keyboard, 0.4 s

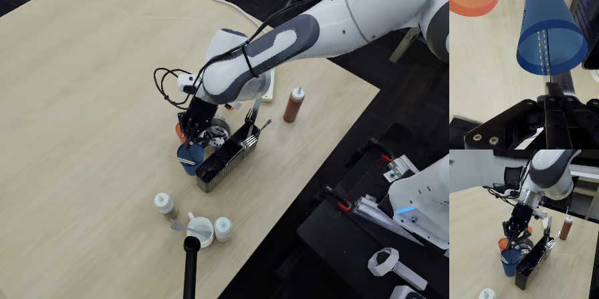R -106 751 395, -39 80 -45, 75 -2 -67, 2. Camera 921, 0 89 45, 100 0 0

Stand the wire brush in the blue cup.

> d2 f11 w1 x2
